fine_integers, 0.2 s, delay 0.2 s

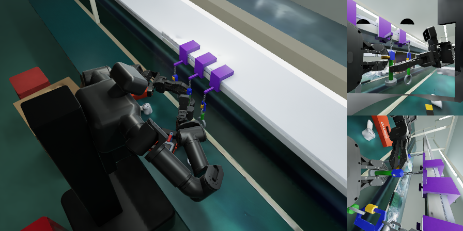R 412 8 242, 65 70 -30, 73 -69 -1, 18. L 420 44 289, 63 -78 -1, -1 1 -100, 22. Camera -234 -789 1292, 37 54 -76, 82 -57 -1
41217,841,24248,-20312,-8690,-14864,1802,41993,4410,28866,-6527,18379,-18217,2156

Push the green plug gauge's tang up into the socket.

41212,699,24433,-20187,-8756,-14918,3518,39745,7026,28730,-6762,18296,-18245,2678
